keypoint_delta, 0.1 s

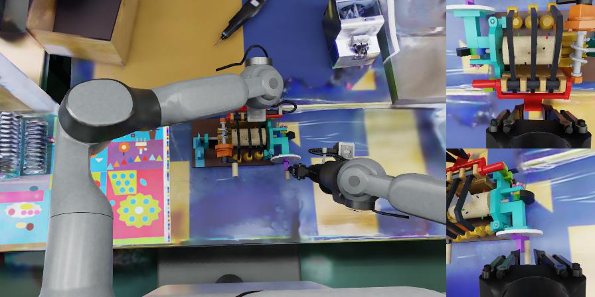R 198 1056 228, -30 91 28, 95 31 2, 25. L 68 1021 413, -1 97 23, -100 0 -4, 30. Camera 1135, 0 96 26, 100 0 0

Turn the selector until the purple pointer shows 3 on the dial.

R470491500527513501539502502 L500500500530500501470500499
